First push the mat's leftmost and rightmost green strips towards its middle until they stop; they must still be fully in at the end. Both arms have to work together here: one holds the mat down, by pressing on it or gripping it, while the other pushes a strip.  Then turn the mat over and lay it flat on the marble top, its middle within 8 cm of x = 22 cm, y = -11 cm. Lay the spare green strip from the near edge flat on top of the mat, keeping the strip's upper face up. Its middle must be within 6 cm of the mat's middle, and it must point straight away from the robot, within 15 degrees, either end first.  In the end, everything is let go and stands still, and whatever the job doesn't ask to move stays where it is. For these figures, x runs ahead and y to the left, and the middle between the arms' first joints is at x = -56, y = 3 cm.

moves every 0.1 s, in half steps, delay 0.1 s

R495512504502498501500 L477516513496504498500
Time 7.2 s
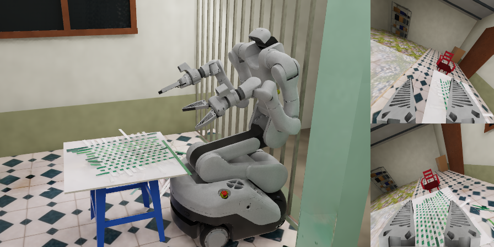C519 R464626732412534466479535591119e589652772 L505628623412535468456462581119e639650660

R489524508504498500500 L454530523495510497500
R482548522509496500500e525492590 L431554541492516494500e505488435
R475564525511492501500e532484616 L418568549489520492500e493486419
R471586534516490499490 L409574554484522492493
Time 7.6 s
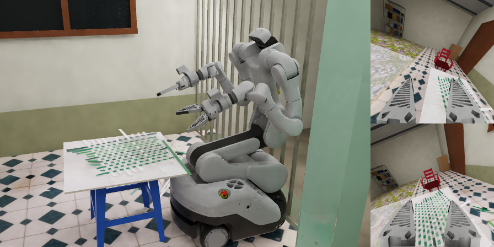C519 R462631734413534464475532591119e592651781 L494635630410536474461466586119e637649653

R469598538519490499490 L403574555484522492493
R469600542520490501489 L408572560486524493493
R471600543518488500495 L412570560485522494500
R476602542516488499491 L420574566485522494494
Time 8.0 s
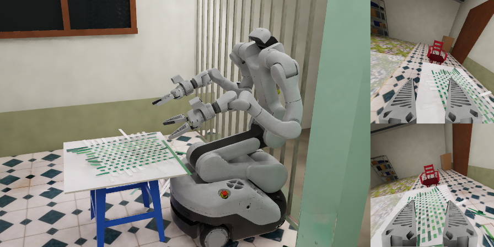C519 R455649741415538462468520592104e597646799 L476651643409540486475477594109e629647641

R476598546518490500494 L427574570486522493500
R482598547515490501491 L436572575486520493493
R486600544515490501494 L441572582487520495500
R489600546513490500491 L453574590488520496494
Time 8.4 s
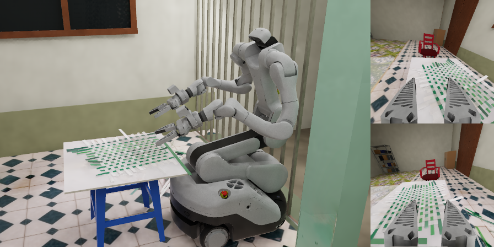C519 R450668750418541461461510592092e599641809 L463668661410544496490488599100e616645636

R490594545513490500494 L459574591487520495500
R492584541512492499494 L463572591487518495494
R493574535509494500500 L463570589488516496500
R494558524506496501500 L468560574493512496500
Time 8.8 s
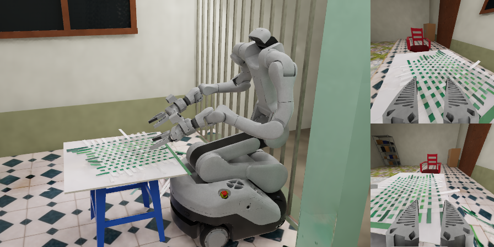C519 R448686759420545459455502590083e598639813 L456685680412548505503497600092e605645637

R493546517 L472550558495510497500
R494536511502498501500 L478542543496506500500
R496534507 L484540535497504501500
R497518501 L491520518
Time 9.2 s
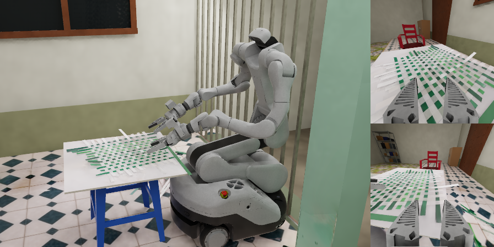C519 R447695762421546460454500589082e597639813 L452695691414550508509500600091e598645641

R498504499 L495504506
L496496500
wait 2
R494516495502498501500 L497514501
R489532492 L499530502
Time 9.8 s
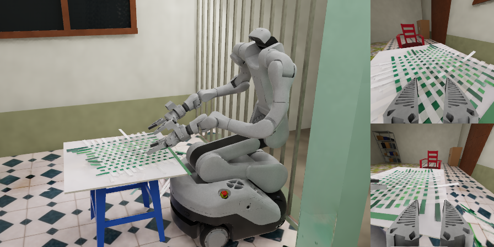C519 R447698763421546459454499589082e596639813 L450698693414550509510500599091e596645642

R489526494 L501526503
R492514498 L502514501
R496508498 L501510503
R499508497 L501510503
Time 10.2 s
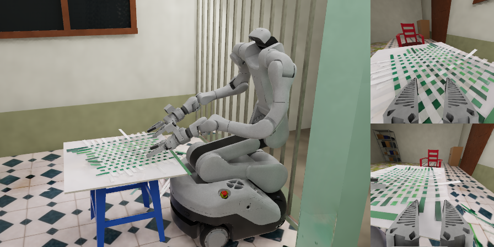C519 R445702762421546459454498589082e594641811 L450702693413549508510501599091e596645642

R501506498 L501508503
R501506498 L501506503
R501504498 L504506502
R502502496 L504506502
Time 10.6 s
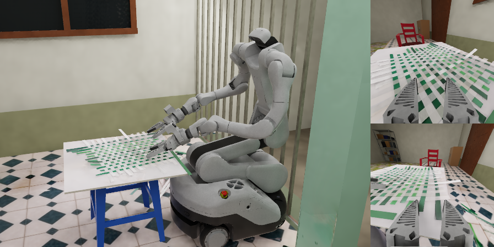C519 R445703762421546459454498589082e594641811 L450703693413549509510500599091e596645643

R502502496 L504506502
R502502496 L504506502
L504506502
L504506502
L504506502
L504504502
L504504502
L504506502
L504504502
L504504502
L502504501
R502502496500498500493 L502504501
R504504493500498500493 L504504502
R504504493500500500489 L504504502
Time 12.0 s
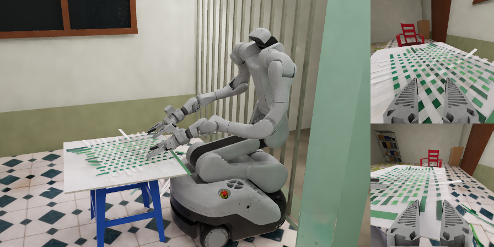C519 R445703761421545459453499588076e594641811 L450703693413549508510501599091e596645643

R505504494500500500492 L504504502
R506504497500500500488 L502504501
R506502497501502498492 L502504501
R508502497501502498488 L504504502
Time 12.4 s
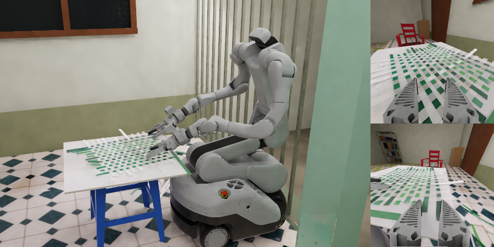C519 R446703759421545458452499588063e594641810 L450703693413549509510501599091e596645643

R508502497500500500493 L504504502
R504502500500500500476 L502504501
R504502502500500500478 L502504501
R502502501500500500481 L504504502
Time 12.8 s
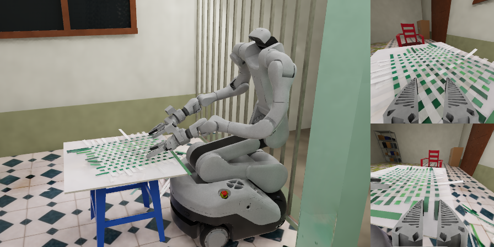C519 R446703759421545459453498588049e595641810 L450703693413549508510501599091e596645643

R502502501501500498481 L504504502
R502502501501500498481 L504504502
R502502501 L504504502
R502502501 L504504502
R502502501 L504504502
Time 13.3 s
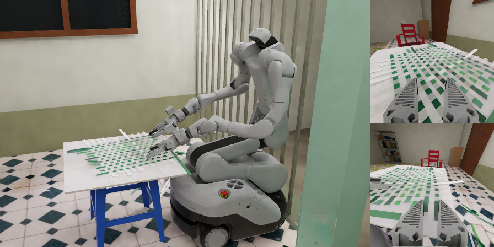C519 R446703759421545459453498588049e595641810 L450703693413549508510501599091e596645643

R502502501 L504504502
R502502501 L504504502
R502502501 L504504502
R502502501 L504504502
R502502501 L504504502
R502502501 L504504502
R502502501 L504504502
R502502501 L506488501
R502502501 L509470500
R501492503 L506462497
R498480504502500496490 L501460494502498501500
R484480539502502496490 L504472497501498498490
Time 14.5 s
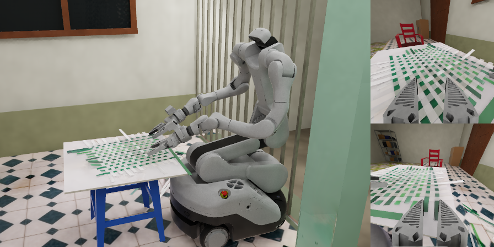C519 R447703758422546459453499588049e595641811 L452699694414550509511501599091e597645642

R470488570501506498490 L504480500500498496490
R465496583500508500490 L504484505502498496489
R466494582500506500490 L502482505501498498494
R461488583501506503490 L503484504501498498490
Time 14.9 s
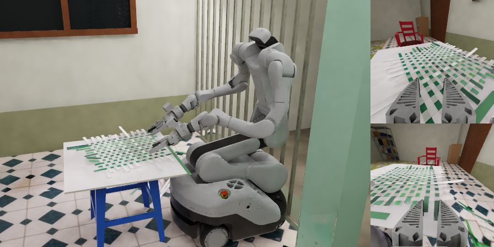C519 R444702769422549461455499589049e593640813 L454697695416553509511501599078e597645642

R461486583500506504490 L504486505501500498493
R464486574500506504490 L504488505502500496490
R467488564500506504490 L505488503502498496493
R474492545497504505490 L503484504501498498490
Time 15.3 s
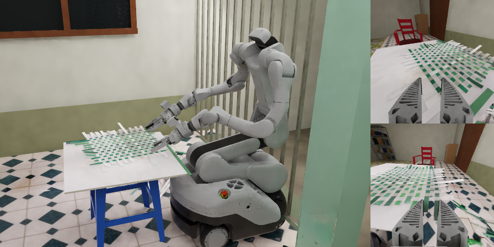C519 R438703785420549464458499591049e589639815 L456697697418556509512501599062e597646643

R481496533497504505490 L503486506501498498494
R486494518499502506490 L504488505500498496490
R491496509 L504486505500498496493
R495498506501502503515 L502484505501498498490
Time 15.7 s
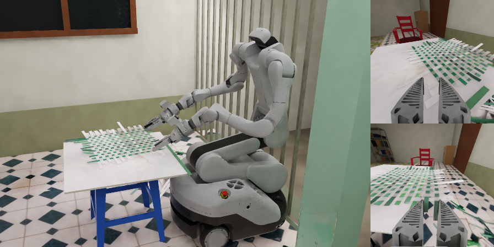C519 R435703790419547465460499592047e587640815 L458697698420559509511501599048e596646645

R495498504501502503515 L500482504501498498494
R506482505503500504513 L503484504501500498490
R516464508502498505500 L503484506501500498493
R518458514510496512500 L503484504501498498489
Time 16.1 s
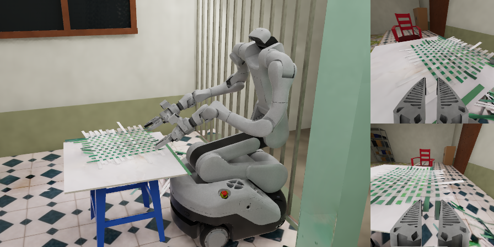C519 R436702790418546465459498591060e588639815 L460696700421561509512501599034e596646647

R519466510515492515500 L503484504501498498493
R517474511528486524500 L504486505502498496490
R514480512539480529500 L504488505502498496494
R517492502544478532500 L503488506501500498490
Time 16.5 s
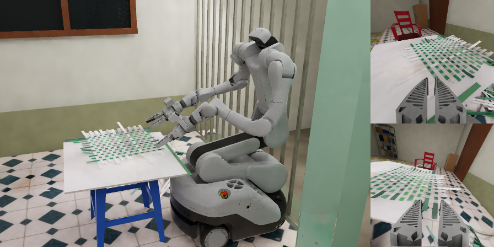C519 R439696791416542465455483588060e593637818 L462695701423563509512501599021e595647648

R514494503547476536500 L503488506499500497493
R515498501548478538500 L503488506499498497493
R513498500548480538500 L501486507501498498500
R515502497545482539492 L502488505503498499493e493496496
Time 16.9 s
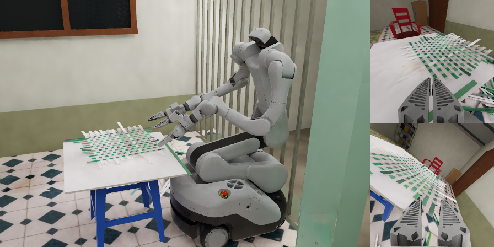C519 R443697792412532464452440564060e595635819 L464695703425566508512501599005e594647650

R512502499544484541492 L504492505e495496493
R513508498544486541488 L501492503
R508508497544488541494 L499494506500500500500
R505510498540492539491 L502500510
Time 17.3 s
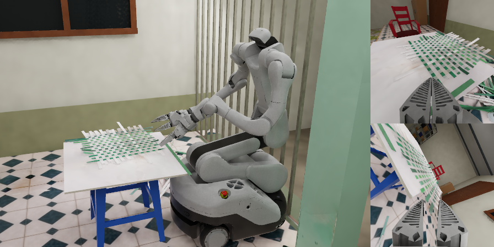C519 R447700791409519463468411533047e592637818 L466696705426567508512501599000e594647650

R501512503538494540494 L503502511
R496516507536496539491 L503504508
R491516509534498538494 L502506505
R489506508520500522500
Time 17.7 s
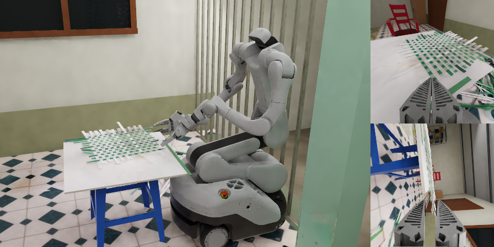C519 R449704790408504461493400505035e586641813 L467697708427567509513500599000e594647651

R487496507505502507500 L496496495e497498492
R495494502 L495494493e496496491
R497496501 L494492495
L493490496
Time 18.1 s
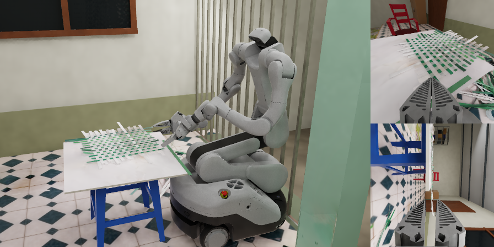C519 R448704791408501461499400500034e582643810 L468698708427567509512500599000e594647650

L492490498
L494492499
L496494498
hold
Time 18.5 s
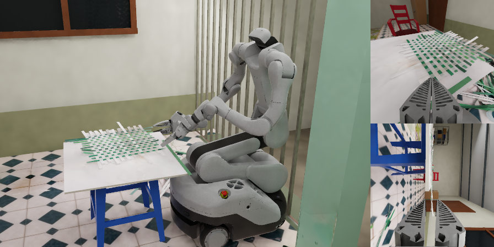C519 R448704791408500461500400500034e582643809 L467698707426567509512500599000e594647650

hold
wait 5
R479502489
R460504477
R450506470498498499493
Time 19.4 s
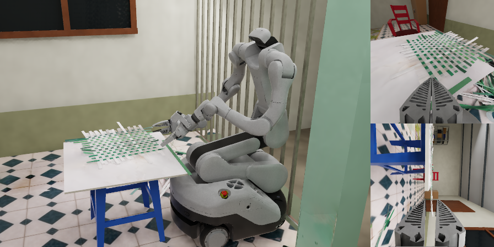C519 R445704790408500461500400500034e580644808 L467697707426567509512500599000e594647650

R449502473500498500493
R449500473500498500492
R450500471498500499495
R470500480498500499475
